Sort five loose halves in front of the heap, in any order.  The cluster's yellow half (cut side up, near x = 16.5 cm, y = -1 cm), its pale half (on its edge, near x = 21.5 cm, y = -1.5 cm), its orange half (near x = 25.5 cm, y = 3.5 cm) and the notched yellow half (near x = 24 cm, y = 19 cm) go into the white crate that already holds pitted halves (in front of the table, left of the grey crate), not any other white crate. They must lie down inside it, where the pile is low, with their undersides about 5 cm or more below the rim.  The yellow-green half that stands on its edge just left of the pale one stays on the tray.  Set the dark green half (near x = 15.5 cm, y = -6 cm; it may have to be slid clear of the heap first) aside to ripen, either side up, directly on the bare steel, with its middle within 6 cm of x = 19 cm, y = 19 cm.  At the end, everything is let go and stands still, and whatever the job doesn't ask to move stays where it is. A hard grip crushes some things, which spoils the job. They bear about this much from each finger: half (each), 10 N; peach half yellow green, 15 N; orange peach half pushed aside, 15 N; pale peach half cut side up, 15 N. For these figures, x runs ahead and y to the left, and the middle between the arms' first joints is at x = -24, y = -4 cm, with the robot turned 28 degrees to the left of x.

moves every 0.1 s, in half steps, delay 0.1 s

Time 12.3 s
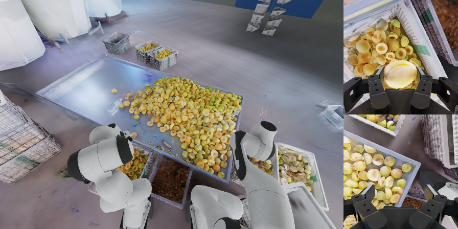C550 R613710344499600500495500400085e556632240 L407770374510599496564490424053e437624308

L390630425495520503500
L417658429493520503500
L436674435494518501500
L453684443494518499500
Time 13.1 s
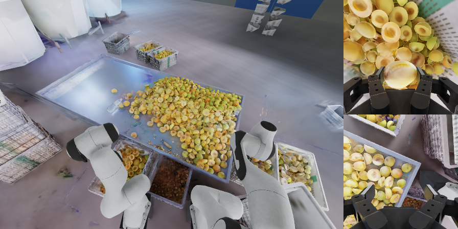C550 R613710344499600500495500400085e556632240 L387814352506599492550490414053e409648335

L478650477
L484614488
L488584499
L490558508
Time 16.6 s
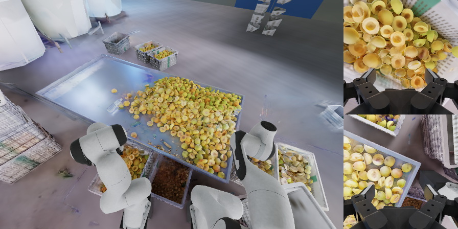C550 R613710344499600500495500400085e556632240 L391784368499599489521489403085e429630320

L630364531500538502500
L652392527500538502500
L667414524498540502500
L676444518497538503500
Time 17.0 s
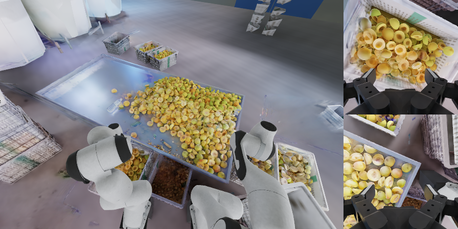C550 R613710344499600500495500400085e556632240 L410766376494599489502489401085e439623304

L681464513497538503500
L680482509497536503500
L679492506497534503500
L677494506495532503500
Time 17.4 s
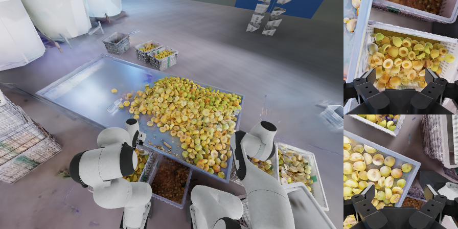C550 R613710344499600500495500400085e556632240 L437762381489599491484489402085e445622299

L674494509495532503500
L675494516493530503500
L675498522493530503500
L677504524491530502500
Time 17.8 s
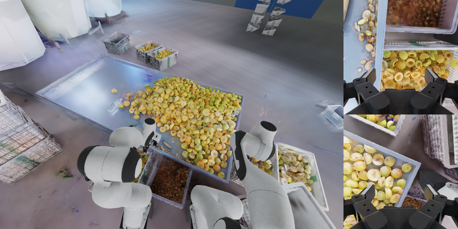C550 R613710344499600500495500400085e556632240 L462760383485599494467489406085e450622301

L679510525491530502500
L679512525491530502500
L678512527491530504500
L676512526490532506500
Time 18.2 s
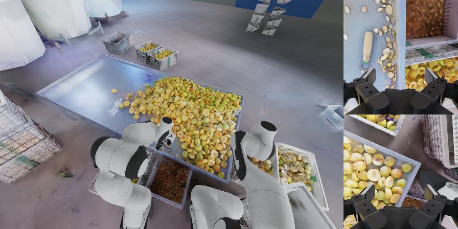C550 R613710344499600500495500400085e556632240 L489760387483598496453488413085e456624309

L674510528490532506500
L676510530492532507500
L676510530492530508500
L678510531492530508500
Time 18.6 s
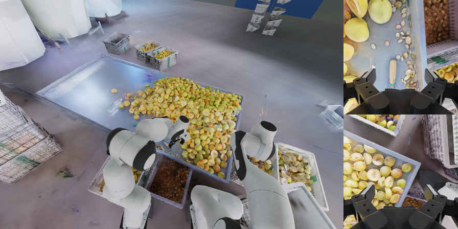C550 R613710344499600500495500400085e556632240 L515759392480598497439486422085e464630319

L680510529492532508500
L682512530492532507500
L682512530492532507500
L658540526492530507500
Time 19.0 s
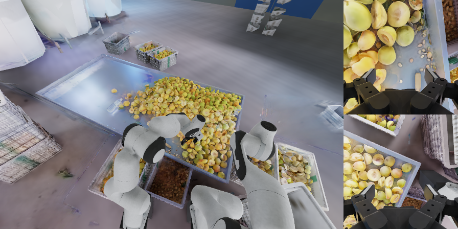C550 R613710344499600500495500400085e556632240 L540759396477597500428483433085e474639330

L636566524492528508500
L585584514492522507500
L545588508493516505500
L516560503493510505500
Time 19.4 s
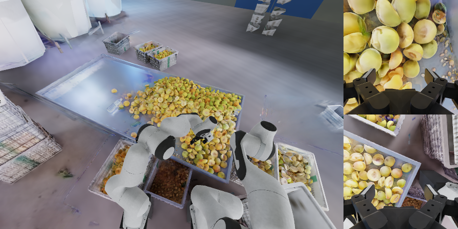C550 R613710344499600500495500400085e556632240 L556769399475597501423480440085e484650337

L505528503495508503500
L508502502498508500500
L513490499500508500500
L511490494500510500500
